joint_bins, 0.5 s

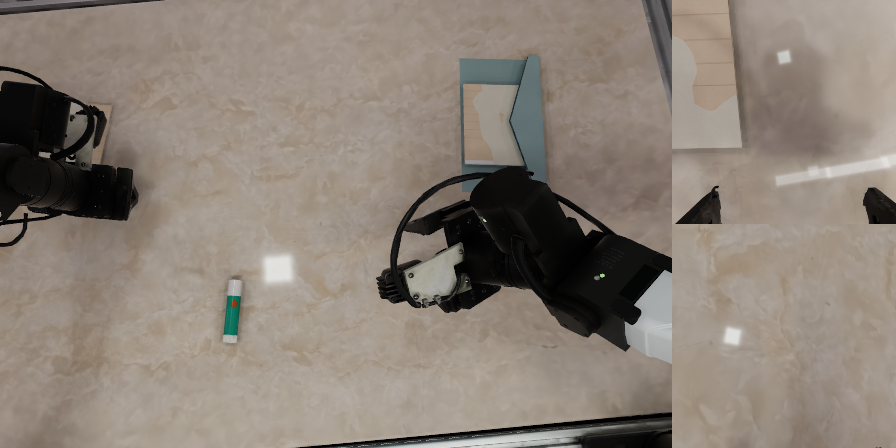R joints 40 91 55 -16 -17 -62, 276 -105 104, 25 60 -76, 89 16 42, 67. L joints -12 115 81 -45 0 -2, 410 314 38, 20 -4 -98, -18 -98 0, 81. Camera 156 -6 752, 25 0 -97, -9 -100 -2

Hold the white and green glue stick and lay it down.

119 150 156 96 96 135 158 89 80 53 181 107 93 183
